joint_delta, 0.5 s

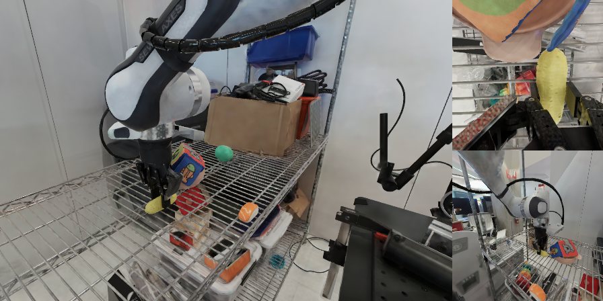R joints 6 66 -5 -66 5 132 -90, 747 29 21, -1 -1 -100, -100 1 1, 35. Camera 354 333 345, 52 -77 -37, -82 -57 4

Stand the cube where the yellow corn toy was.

R503437496445504499521554
